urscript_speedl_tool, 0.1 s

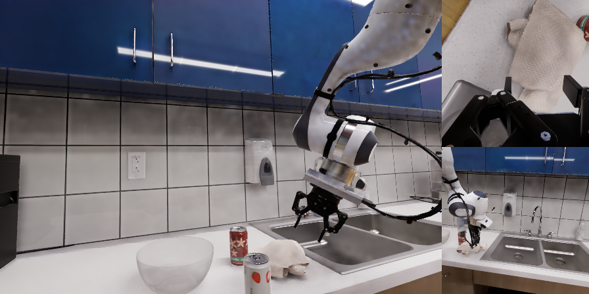R 245 203 637, -39 90 20, -77 -44 47, 65. Camera 310, 0 -8 100, 100 3 0

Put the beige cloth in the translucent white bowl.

speedl(in_tool([-0.001, -0.024, 0.035, -0.12, 0.02, -0.05]), a=5)
rq_move(65)
